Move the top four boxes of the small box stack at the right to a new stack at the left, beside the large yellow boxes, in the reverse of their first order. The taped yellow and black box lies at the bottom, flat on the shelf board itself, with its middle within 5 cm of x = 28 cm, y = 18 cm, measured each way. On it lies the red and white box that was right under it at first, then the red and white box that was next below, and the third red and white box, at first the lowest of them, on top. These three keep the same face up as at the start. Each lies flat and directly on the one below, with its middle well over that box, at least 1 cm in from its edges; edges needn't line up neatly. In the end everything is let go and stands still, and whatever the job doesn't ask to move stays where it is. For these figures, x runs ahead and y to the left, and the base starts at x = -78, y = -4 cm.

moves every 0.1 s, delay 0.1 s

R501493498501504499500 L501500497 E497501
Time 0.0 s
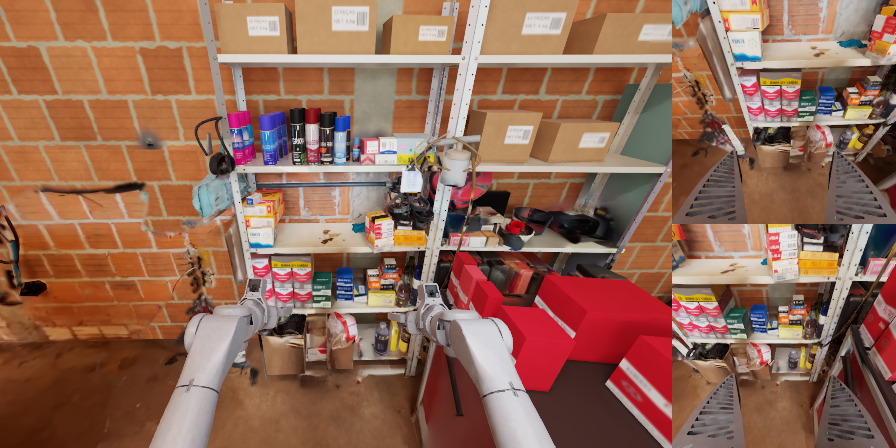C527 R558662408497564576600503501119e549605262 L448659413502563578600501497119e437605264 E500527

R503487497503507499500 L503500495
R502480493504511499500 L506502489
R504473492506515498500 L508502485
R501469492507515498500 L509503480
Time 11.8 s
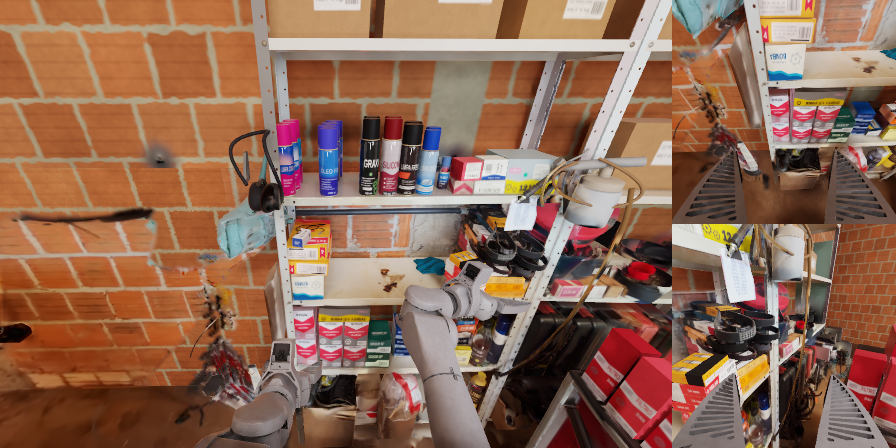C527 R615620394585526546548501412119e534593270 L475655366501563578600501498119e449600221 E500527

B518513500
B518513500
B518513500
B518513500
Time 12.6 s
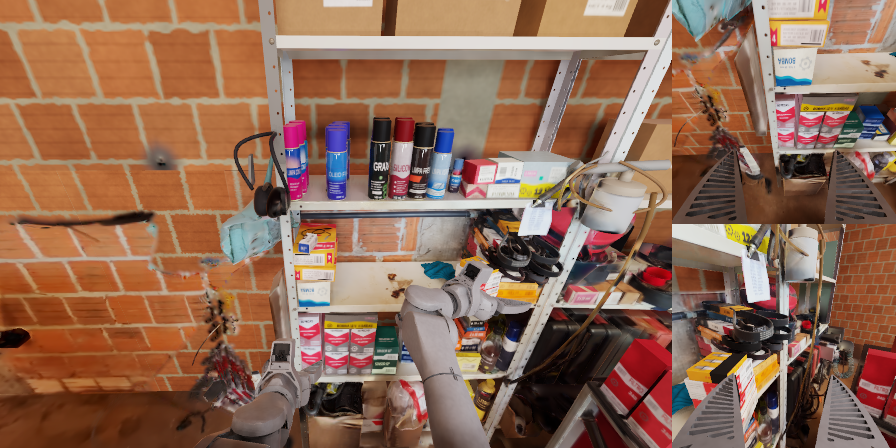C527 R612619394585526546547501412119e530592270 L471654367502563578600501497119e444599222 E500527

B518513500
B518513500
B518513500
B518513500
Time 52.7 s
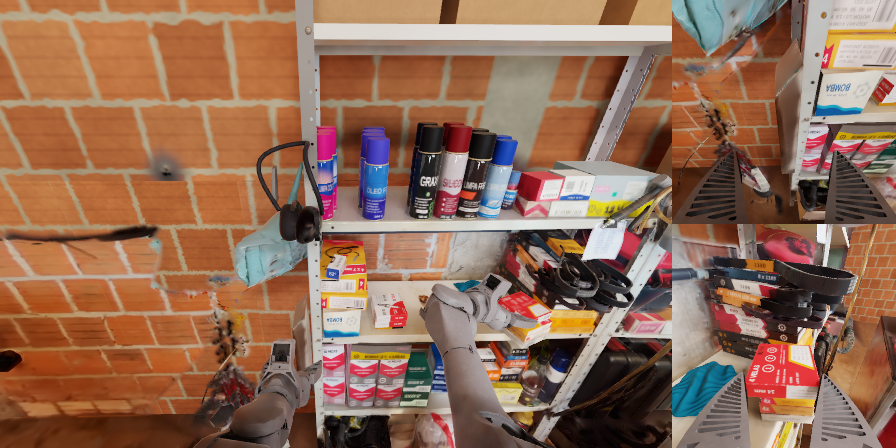C527 R631645395584540536539501408099e538594282 L474659366503563578600501496119e445604221 E500527

R461498507500488500490
R453500506500486500490
R449501505499485500490
R454501504499484501490
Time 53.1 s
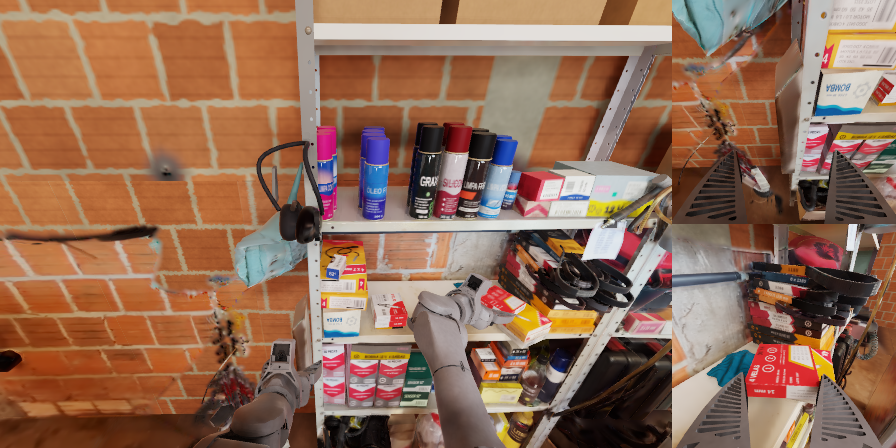C527 R612643399575540552557500418099e534597271 L474659366503563578600501496119e445604221 E500527

R461501502500484501490
R465502500500484500490
R465502500500483500490e520516465
R465502500501482500490e526517467
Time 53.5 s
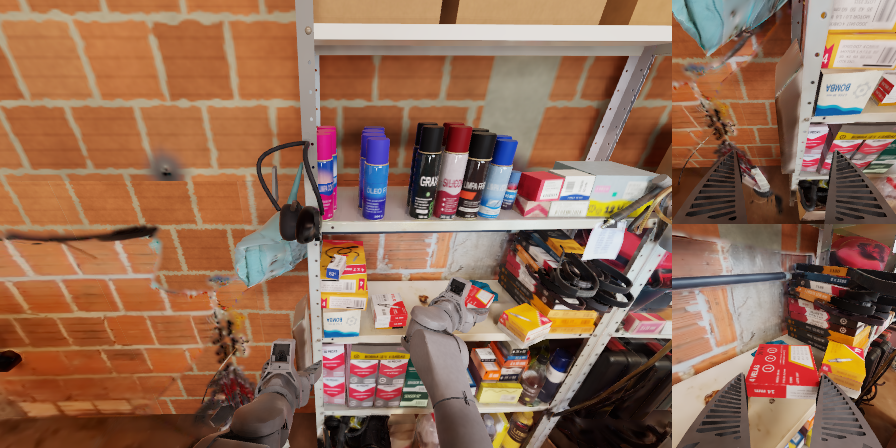C527 R592643402558540571577502437098e536602257 L474659366503563578600501496119e445604221 E500527

R469501500501482498490
R467501499500483499490
R464501500500483500490
R464500501501482500490
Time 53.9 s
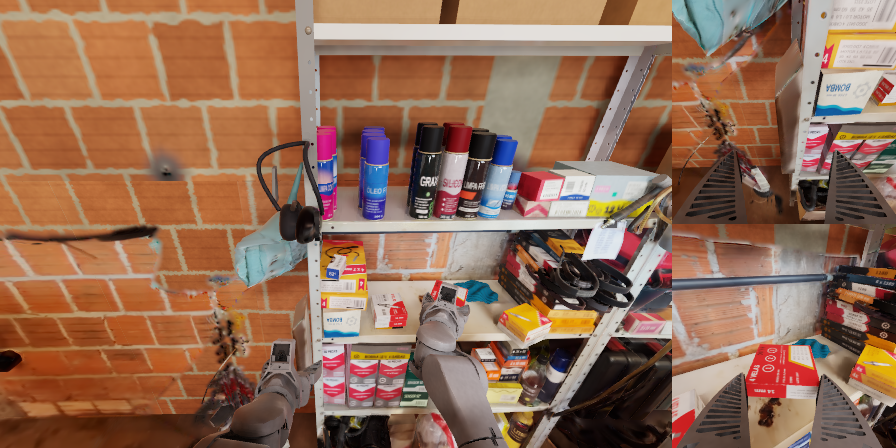C527 R578643402538539584591501458098e544606247 L474659366503563578600501496119e445604221 E500527

R464500501501482500490e526506483
R464500500500482500490
R464499501500482499490
R464499501501482499490
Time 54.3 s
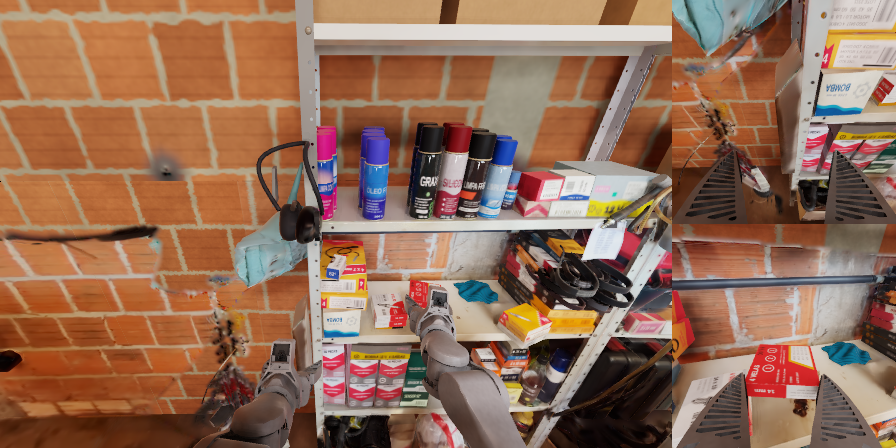C527 R564643403518538591598501480098e552607242 L474659366503563578600501496119e445604221 E500527

R463499501501482500490
R464498502501483500490
R464498502501483500490
R472503503501490501490
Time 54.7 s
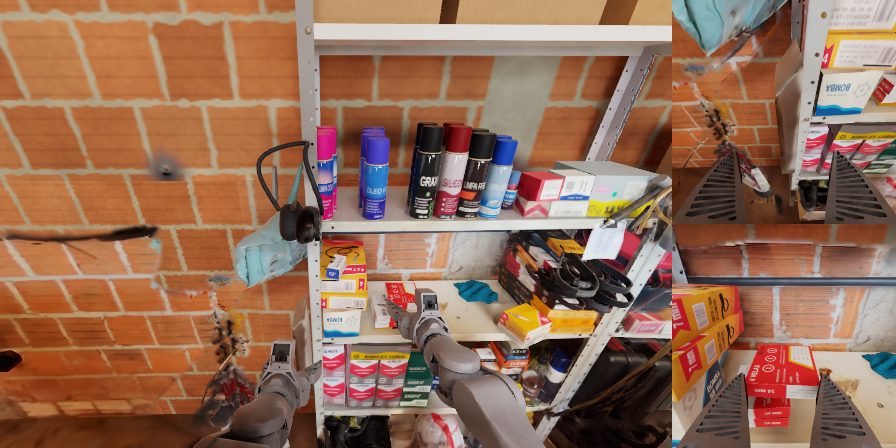C527 R548645403494538592600500506098e560608240 L474659366503563578600501496119e445604221 E500527

R480508503502497501490
R488507503
R497505503
R500503504
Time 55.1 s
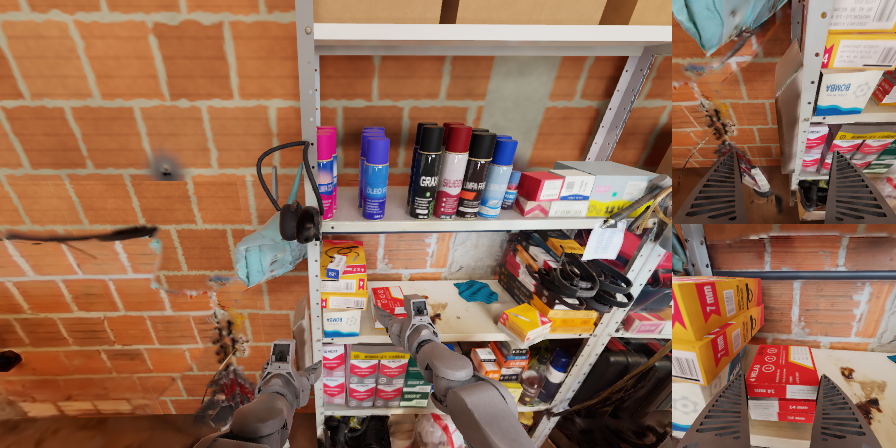C527 R544649403492538592600501508098e560608241 L474659366503563578600501496119e445604221 E500527

R500503503
R500501502
hold
hold
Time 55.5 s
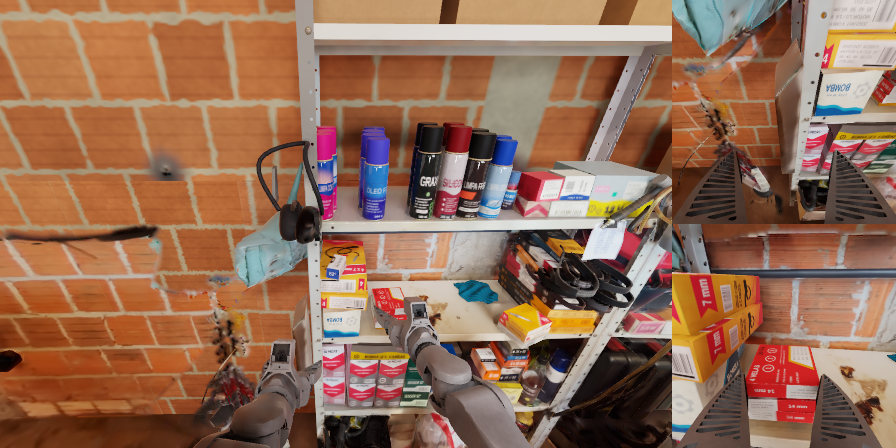C527 R544650404493537593600501508098e560608241 L474659366503563578600501496119e445604221 E500527

hold
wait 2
R499499500500500500514
R500499500500500500513
R500498494500500500510
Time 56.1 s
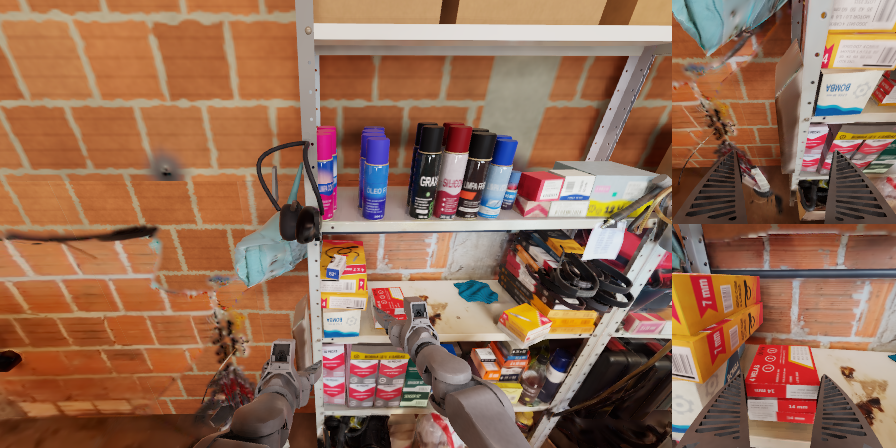C527 R544650404492537593600501508108e560608240 L474659366503563578600501496119e445604221 E500527

R500497488
R501499474
R503498465
R504499460
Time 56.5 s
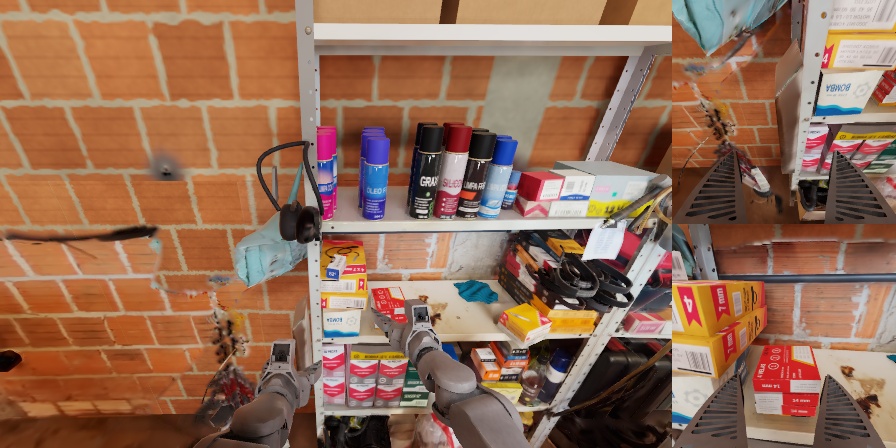C527 R542647396491536593600502509109e561607233 L474659366503563578600501496119e445604221 E500527

R505499460
R505501469
R505501478
R505500489
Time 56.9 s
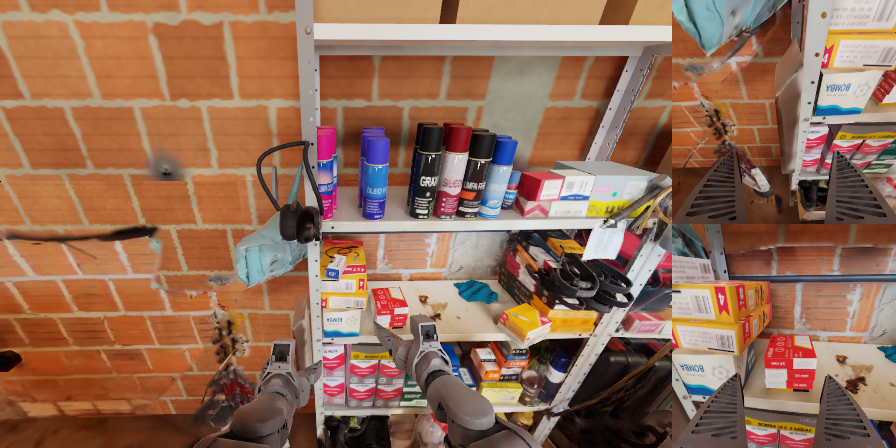C527 R542646384491537593600502509109e563605222 L474659366503563578600501496119e445604221 E500527

R505500497
R505499500
R505499500
R505499500
R505499500
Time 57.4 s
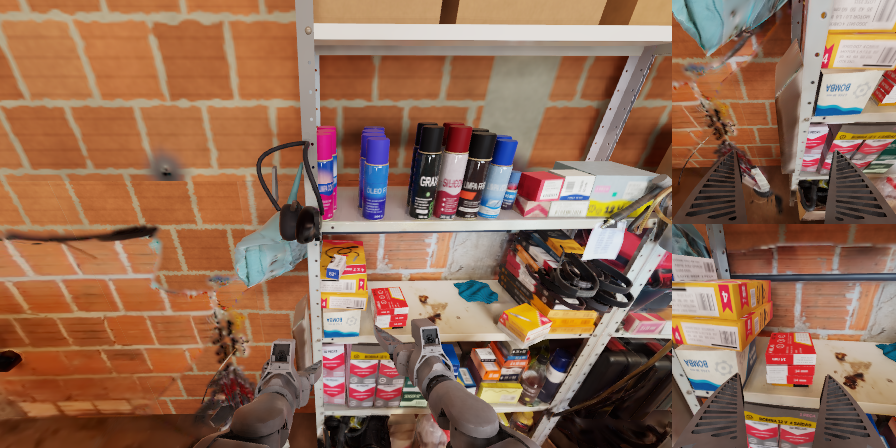C527 R542646383492537593600501508109e563605221 L474659366503563578600501496119e445604221 E500527

R503499500
hold
hold
hold
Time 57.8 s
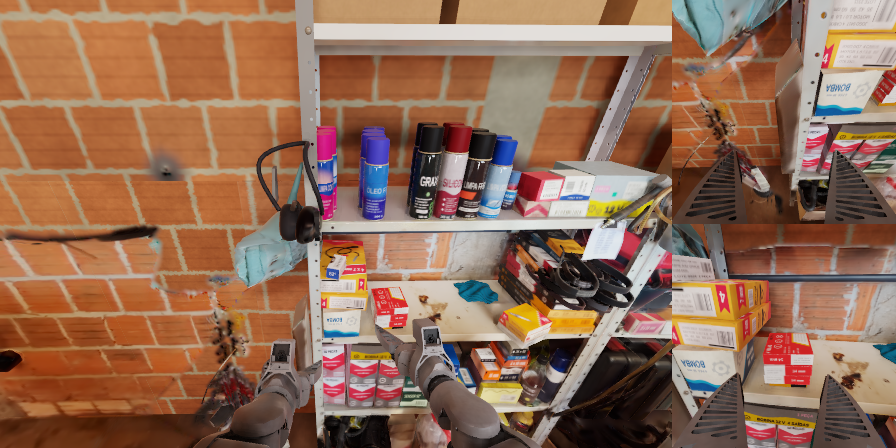C527 R543646383492537593600501508109e563605220 L474659366503563578600501496119e445604221 E500527

hold
hold
hold
hold
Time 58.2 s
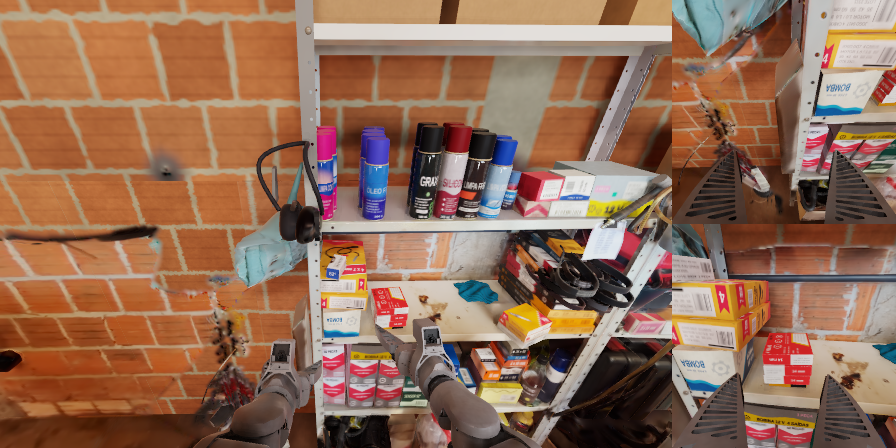C527 R543646383492537593600501508109e563605220 L474659366503563578600501496119e445604221 E500527

hold
hold
hold
hold
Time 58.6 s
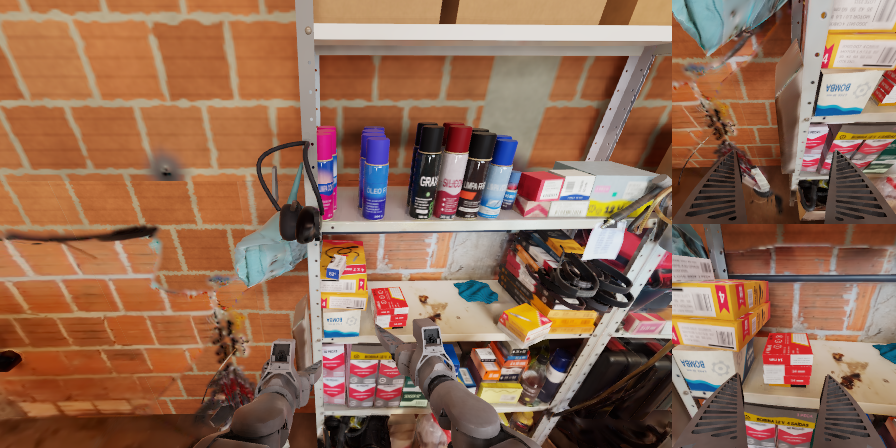C527 R543646383492537593600501508109e563605220 L474659366503563578600501496119e445604221 E500527

hold
hold
hold
hold
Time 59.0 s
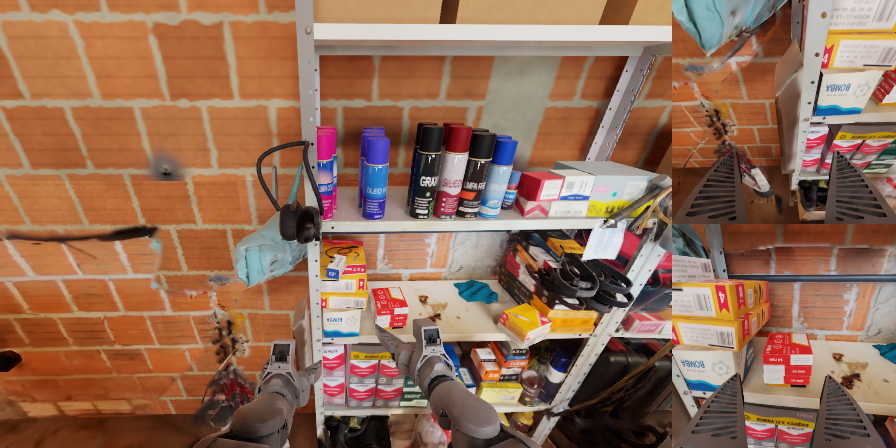C527 R543646383492537593600501508109e563605220 L474659366503563578600501496119e445604221 E500527

done
